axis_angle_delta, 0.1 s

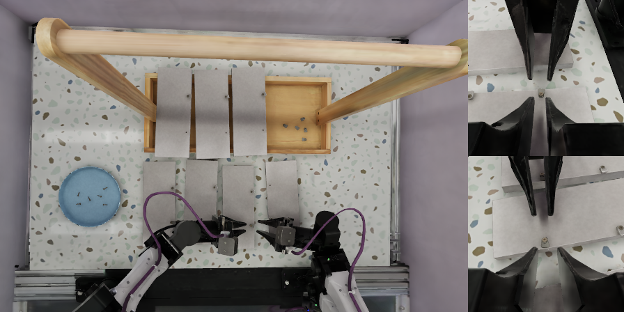R 173 -141 47, 16 94 -29, 98 -18 -5, 22. L 177 -85 64, -7 -97 -23, -100 6 4, 15. Camera 378 -20 900, 1 -6 -100, -2 -100 5

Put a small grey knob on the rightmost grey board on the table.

right position: 0.6 -0.6 3.4; rotation: 0.12 0.99 -0.05 4.7; gripper: 2.2
left position: 0.0 0.6 1.6; rotation: 0.78 0.63 0.01 0.8; gripper: 1.4
